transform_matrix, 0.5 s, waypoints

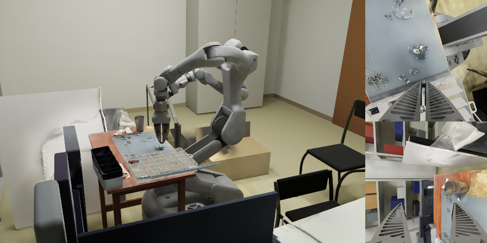R 431 -244 241, 93 1 -38, -38 -3 -93, 119. L 497 145 85, 0 1 -100, -96 28 0, 8. Camera 949 1755 809, -32 -88 -34, -94 34 0
right matrix: 0.021 -0.376 0.926 0.431 -1.000 -0.027 0.012 -0.244 0.020 -0.926 -0.376 0.241; gripper: 0.119
left matrix: -0.284 -0.959 0.002 0.497 -0.959 0.284 0.007 0.145 -0.008 0.000 -1.000 0.085; gripper: 0.008

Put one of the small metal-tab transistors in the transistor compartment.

left matrix: 0.060 -0.998 0.004 0.492 -0.998 -0.060 -0.003 0.296 0.004 -0.003 -1.000 0.086; gripper: 0.001
